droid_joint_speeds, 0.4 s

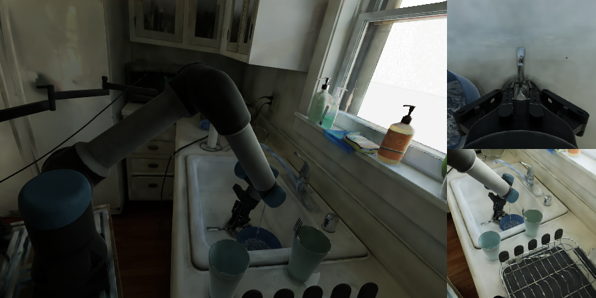R joints -184 -36 90 -116 -90 193, 559 98 -164, -46 4 -89, 27 96 -10, 28. Camera 82 -461 525, 50 76 -42, 86 -49 14

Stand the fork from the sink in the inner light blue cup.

[0.00, 0.02, -0.01, -0.01, 0.00, 0.00, 0.68]
